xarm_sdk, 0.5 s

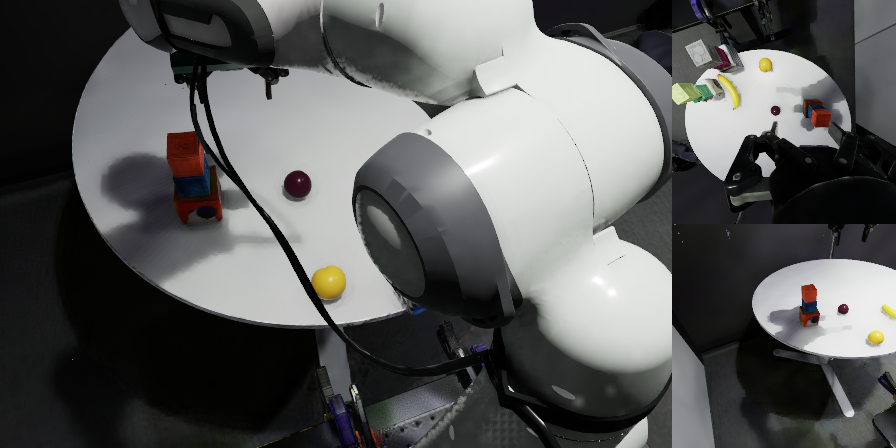R 574 119 353, 0 1 -100, 25 97 1, 88. Camera -75 213 1025, 50 -19 -84, -35 -94 0
arm.set_servo_cartesian([574.5, 118.8, 352.6, 179.6, 0.1, 165.3])
arm.set_gripper_position(850)

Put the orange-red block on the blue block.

arm.set_servo_cartesian([575.7, 118.9, 351.7, 179.8, 0.0, 165.3])
